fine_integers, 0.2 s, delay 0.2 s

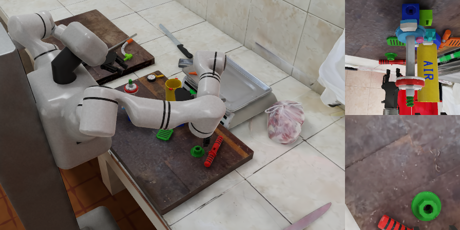R 359 -199 103, 1 1 -100, 44 90 2, 42. L 242 143 247, 46 -83 -32, 86 50 -4, 31. Camera -221 -833 1010, 42 60 -68, 82 -58 0
35942,-19898,10329,7124,30539,234,4185,24186,14304,24738,9556,17197,-7414,3070

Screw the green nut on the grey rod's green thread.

35944,-19909,10260,7108,30546,250,4170,23364,12412,23383,8309,16157,-7489,3044
